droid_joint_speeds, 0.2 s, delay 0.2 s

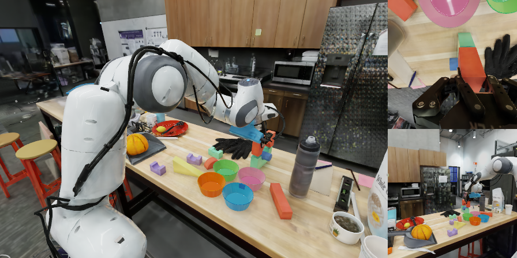R joints -5 16 -13 -111 6 152 -2, 676 -213 147, 37 -12 -92, 33 94 1, 35. Camera -128 -323 611, 78 44 -44, 47 -88 -4

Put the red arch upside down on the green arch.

[-0.02, -0.01, 0.03, -0.03, -0.01, 0.04, -0.02, 0.99]
